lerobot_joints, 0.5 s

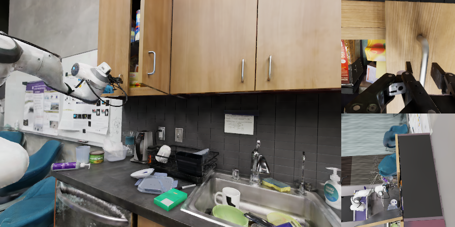R joints -95 -33 93 -94 -19 192 53, 749 286 598, 100 9 1, -9 100 0, 35. Camera -70 -498 381, 91 41 0, 41 -91 3
{"j1.pos": -94.7, "j2.pos": -33.4, "j3.pos": 93.2, "j4.pos": -94.1, "j5.pos": -18.9, "j6.pos": 192.3, "j7.pos": 52.7, "grip.pos": 40}

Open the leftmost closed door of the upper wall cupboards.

{"j1.pos": -95.0, "j2.pos": -31.1, "j3.pos": 95.0, "j4.pos": -92.7, "j5.pos": -20.1, "j6.pos": 190.0, "j7.pos": 51.2, "grip.pos": 0}
